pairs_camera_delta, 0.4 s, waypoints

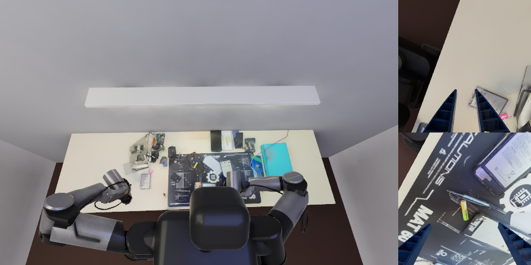R 189 338 1177, 6 32 94, -68 -68 28, 101. L -409 360 1089, -17 48 86, -45 -81 37, 26. Camera 1272, 2 -42 -91

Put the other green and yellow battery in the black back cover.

R: position x=+4 y=-4 z=+6 rotation rx=+1.1 ry=+0.5 rz=-5.5 | L: position x=+0 y=+0 z=+0 rotation rx=+0.0 ry=-0.1 rz=+0.0 grip=+1
